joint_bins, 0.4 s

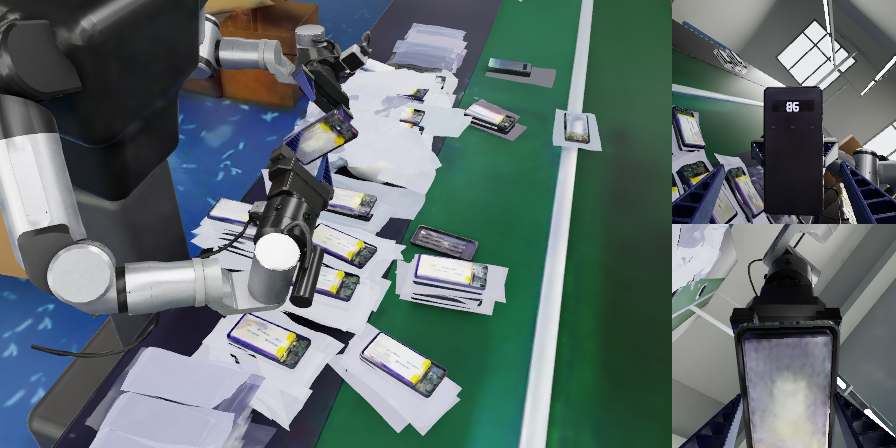R joints -34 -30 39 -80 -141 64 35, 299 87 306, -20 97 10, -63 -20 75, 65. L joints 16 29 18 -111 128 70 130, 300 178 325, 50 -86 10, -61 -27 75, 86. Camera 643 -741 905, -25 71 -66, 94 34 0

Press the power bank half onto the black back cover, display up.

128 128 128 128 128 128 128 124 125 121 120 127 125 126 130 212
